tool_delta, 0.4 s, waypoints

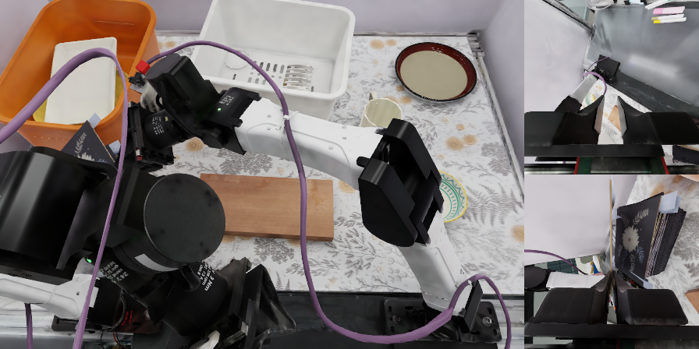R -248 561 321, -90 44 -8, 40 87 30, 3. L 6 414 49, 65 59 -47, -76 56 -34, 26. Camera 775, -1 88 48, 100 1 0

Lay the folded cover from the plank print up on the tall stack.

R496520512485500494530 L500500500500500499501
